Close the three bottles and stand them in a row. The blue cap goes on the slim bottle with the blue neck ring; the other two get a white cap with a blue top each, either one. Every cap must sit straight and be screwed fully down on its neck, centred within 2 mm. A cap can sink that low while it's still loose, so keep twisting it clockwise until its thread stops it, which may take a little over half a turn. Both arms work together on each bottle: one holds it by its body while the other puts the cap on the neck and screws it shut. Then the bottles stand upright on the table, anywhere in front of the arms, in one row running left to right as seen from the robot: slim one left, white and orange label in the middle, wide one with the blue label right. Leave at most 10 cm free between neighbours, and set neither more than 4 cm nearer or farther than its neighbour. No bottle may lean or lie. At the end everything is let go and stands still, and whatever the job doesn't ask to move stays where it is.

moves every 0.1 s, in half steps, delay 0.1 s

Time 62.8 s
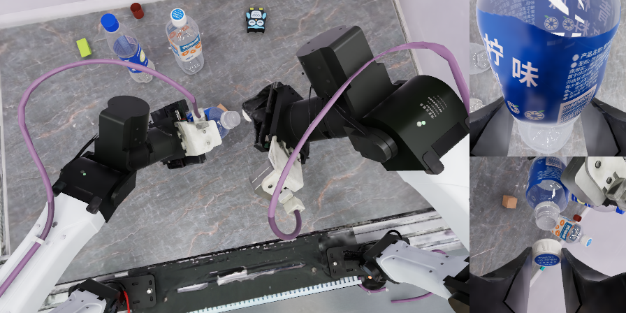C579 R510619285431572502431433528029 L484653289562563547531535412063

L498504498
L497506495
L497506495
L497506495
L497506495
L497506495
L496506497
L497506495
L497506495
R496508501502496500490 L497506495
R489514502504490501490 L497506495
R479522502506488501490 L496504497
R469522504507486503490
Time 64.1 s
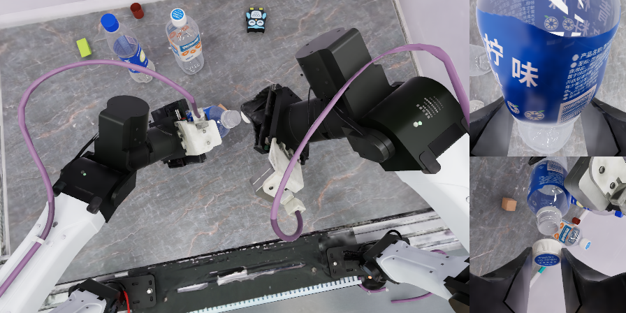C579 R509621285431572501431433526029 L484653289562563547531535412063

R461528503506490503490
R455530503503492505490
R456528504502494502490
R462528509
R469524510
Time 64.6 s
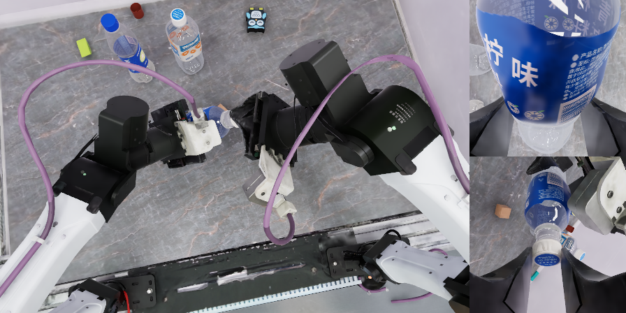C579 R505624284429571499431431520029 L484653289562563547532535412063

R476526508
R478524506492506498490 L506496499
R481520504486512499490 L506494501
R481518504482516499490 L504494503
R481516504478518500490 L504494503
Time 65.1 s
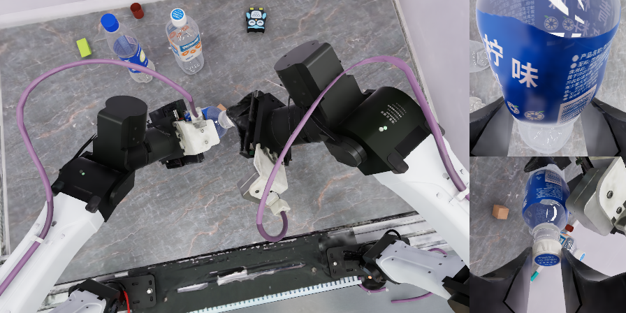C579 R503626285429570500431431522029 L483654289561564547532534412063

R481514502478518500490 L504494501
R483510503478520500490 L504494503
R487504504476520499490 L504496503
R489502506476522499490 L501494504
R489502506476522499490 L501496504
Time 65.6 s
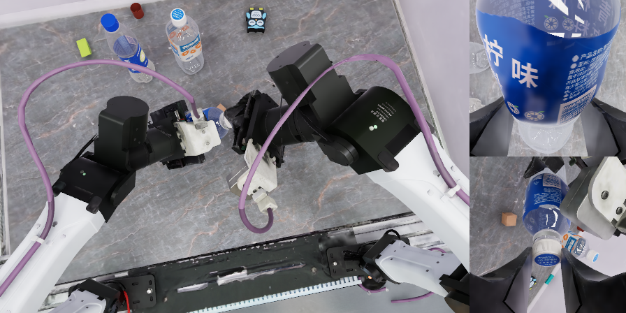C579 R502627285429570499434434535029 L483654289561564546532534411063

R491500504476522499490 L502496502
R491500504476522499490 L500496502
R491502504476522497490 L500496502
R491502504474522497490
R491502502474522497490
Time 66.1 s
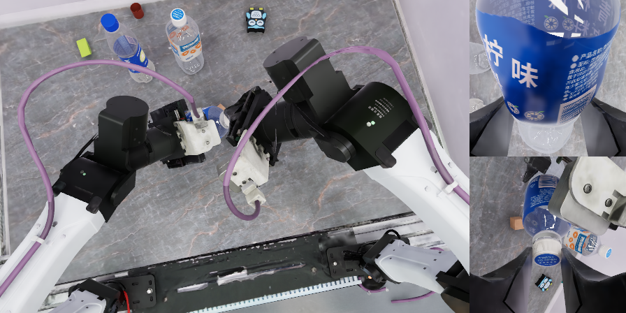C579 R502627285428570499439438549029 L483653289562563547532535412063

R491502502470526498490
R491502502468530498490
R493498505447548498490
R495496505429566498490
R497496507409586498490
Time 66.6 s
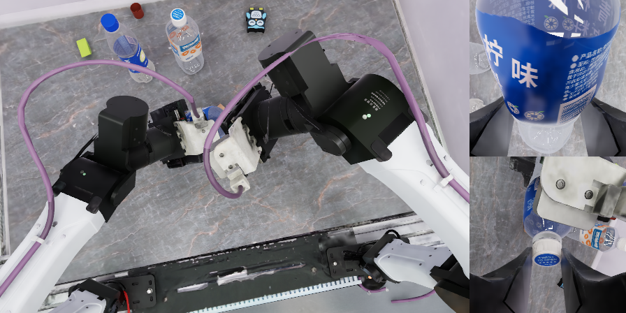C579 R501627286428570499449448569029 L483653289562563547532535412063

R498496508396598498490
R498498508388608499490
R497500506382612499490
R499502506384610502490
R499502504384610502490
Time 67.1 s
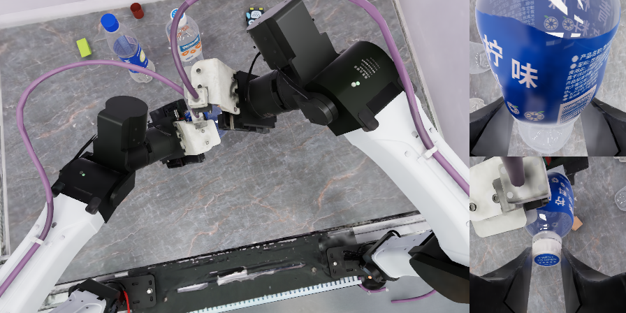C579 R501626288429570500497497600029 L483653289562563547532535412063

R500502502402592501490
R498500502418574500490
R498500502439554500490 L499498506
R496500501455538501490 L498498510
R496500501469526502490 L498498510
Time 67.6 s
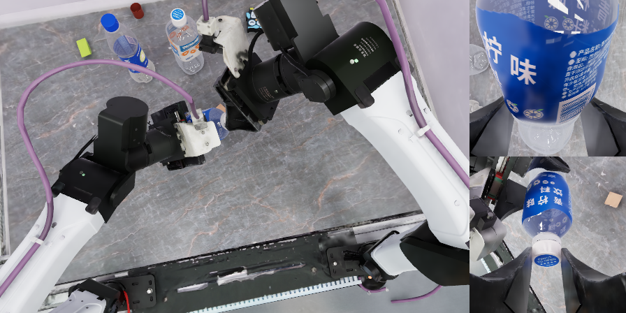C579 R502627288428570501536536586029 L484653288563563545531533411063

R496500499475520501490 L498498510
R496500501477516502490 L498498508
R496500501477516502490 L498498508
R496500499480514500490 L498498508
R496500499482512500490 L498498508
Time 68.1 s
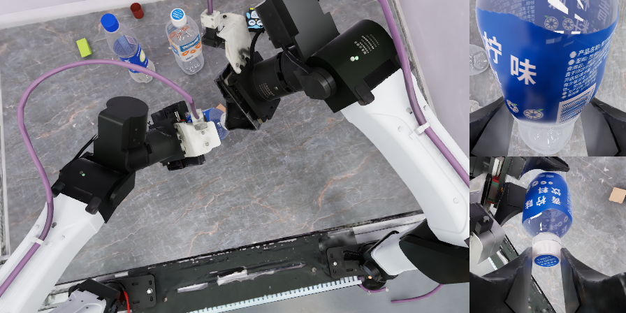C579 R502627288428570500540541582029 L484653288563563545531533411063

R496500497486510499490 L499496506
R499498496490508500490 L501496506
R499498496494506501490 L501496506
R499498496 L501496506
R499500496 L501496504
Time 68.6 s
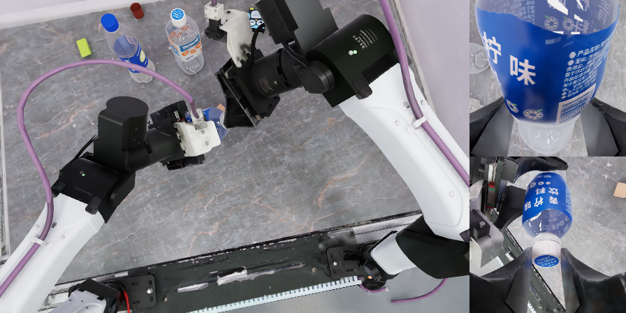C579 R502627289428570500545546576029 L484653288562564546532533411063

R497500493 L501498504
R499500496 L501498504
R501500496
hold
R501502496
R501502496502496500518
R501502496502496498518
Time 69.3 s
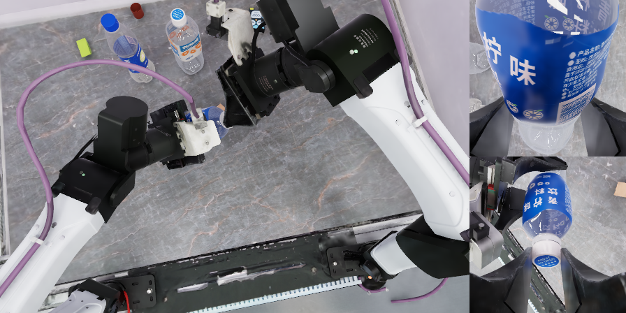C579 R502627289428569501546547575029 L483653289562563547532534412063

R501502496502496498517
R504502501507496497500 L502508488492502498490
R503502507511496498500 L500516478485504501490
R502502509511496498500 L500520478485504501490
R502500509511496498500 L500518478485504501490
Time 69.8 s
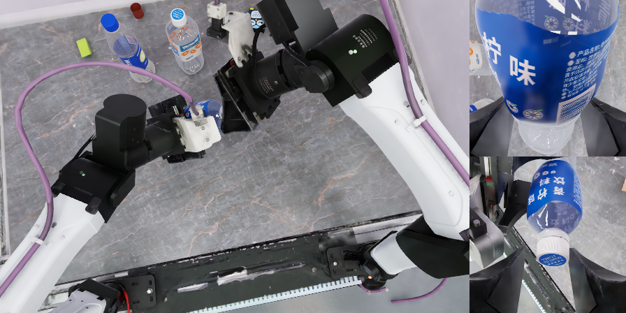C579 R502628288428569498546550573045 L483651292561560552533540415063

R513488509510496500500 L496522477485504501490
R523478509508498500500 L494522480490504500490
R544458506506500499500 L489522492494502499490
R562434508 L486526499496500499490
R572432506506502501500 L501534545502478490490
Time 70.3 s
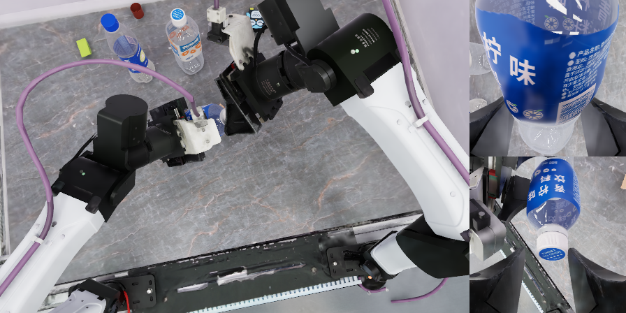C579 R504626287429570497544548576045 L483652290561562548532536412063

R575444500 L521540590510460482490
R570472487 L549538634518438469490
R563478480 L563528659526420460490
R561474479 L572506675536408452490
R563478478 L571478689547398446490
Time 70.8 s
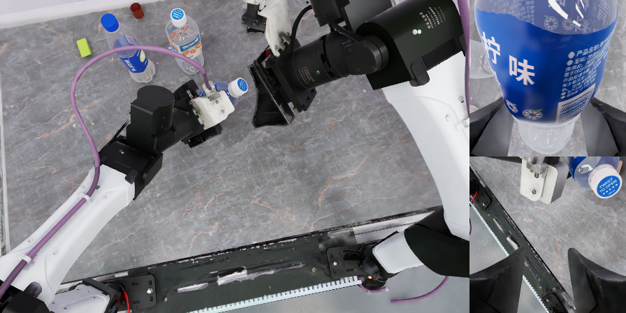C579 R516620288430571499546546576045 L490665306553557563554534423062

R563484478 L563454700557394438490
R561490479 L554448694562392435490
R555492480 L538452668560398434490
R551492481 L525456645557402436490
R547492481 L507464609550416442490
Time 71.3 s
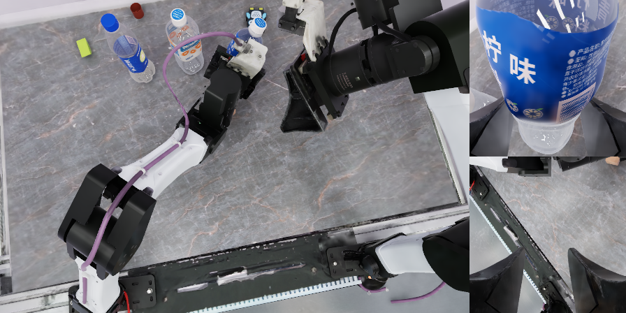C579 R526618285429571500546545576045 L508670340522528593591528470062

R545490480 L498470583543426445490
R545492478 L484490550533442457490
R545490478 L480508529525456466490
R538492481 L478514510517470477490
R530492483497498506500 L482512500511480484490
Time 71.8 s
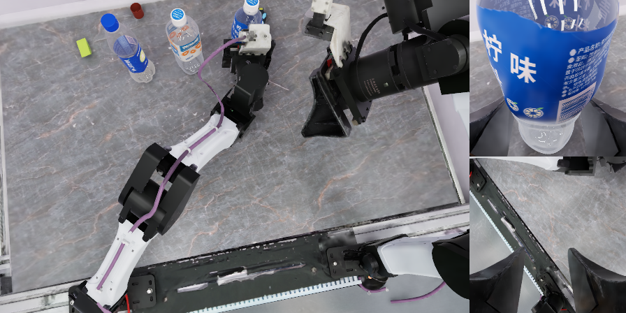C579 R534617283429571500546545577045 L511672355493506600599508506062

R517494487497498506500 L484508497506486491490
R508496489497500506500 L489508496503490494490
R506494491 L491508496503492496490
R505492493 L491508496503492496490
R503490494 L491508496503492496490
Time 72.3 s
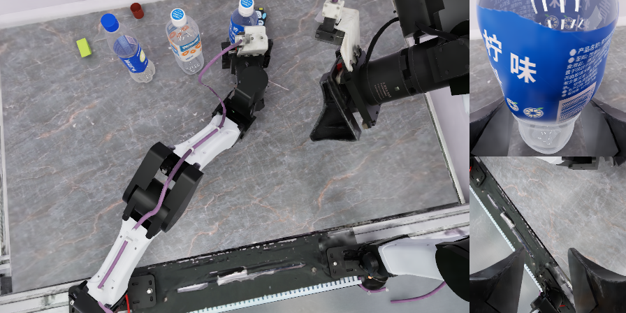C579 R537618282429571499545546577045 L510672355490503599599504510062

R503492496 L491508496500492498490
R501496496 L493508497500494498490
L493506497
L494506497
L496506497
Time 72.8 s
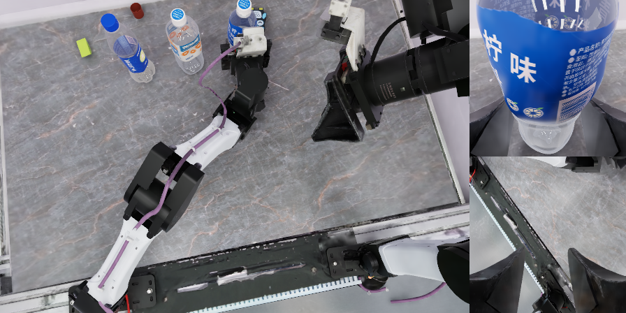C579 R537616282428569500544547577045 L509672355487502599599502513062

L498508498
L498506498
L500506498
L500506498
L500506498
L500506498
L500506498
L500506498
L500506498
L500506498
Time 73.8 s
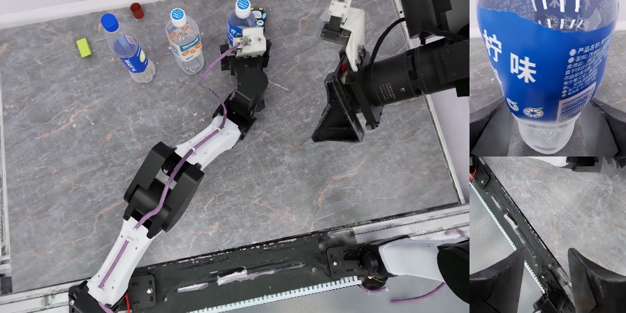C579 R537617281428569499544547577045 L509672355486502599599502514062

L500504500
R502500500498500500539 L500506500498500502523
R502500500498500500539 L500506500498500502523
R502500500500500500529 L500506500498500502522
hold
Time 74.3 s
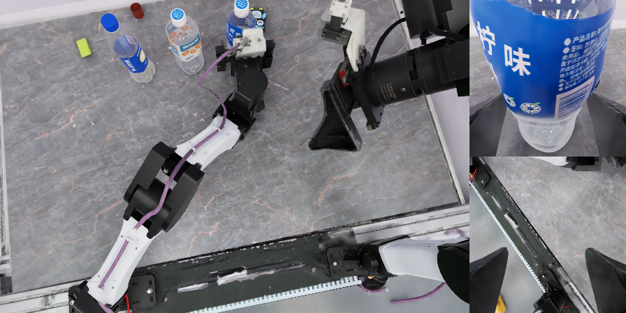C579 R537617281428569499544547576083 L509673355486502599599503514083

L502496500
L502494500
L502494502
L505490487
L507488473
L511486431500498500500
L518466398503494496500
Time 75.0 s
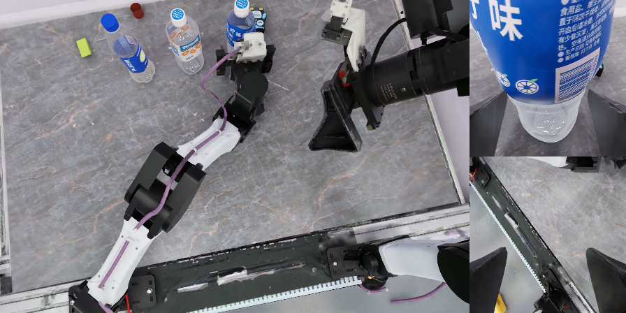C579 R537617281428569499544547576084 L509678352487506599599506513084

L520434367507488493500
L522408356512484490500
L515388411517490487500
L500370478522496482500
L486370528522498480500
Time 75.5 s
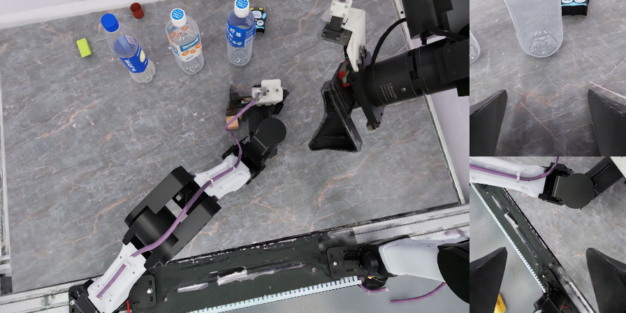C579 R537617281428569499544547576084 L515680327487510599598513512084

L469378543520498481500
L479398535517500485500
L496410522515502487500
L506420511514504489500
L506422511514504489500
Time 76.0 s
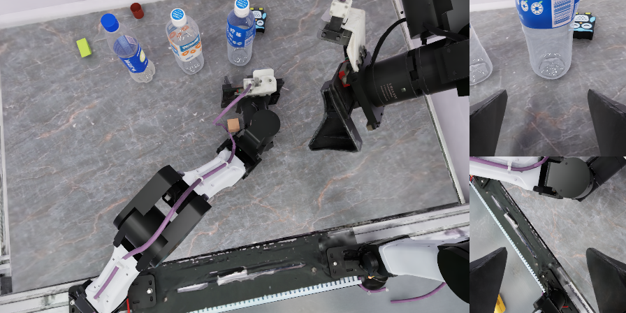C579 R537617281428569499544547576084 L511674331484507599599508515084

L506422509514502489500
L504422509514502489500
L504426509512502490500
L502440509510502492500
L501466506507500495500
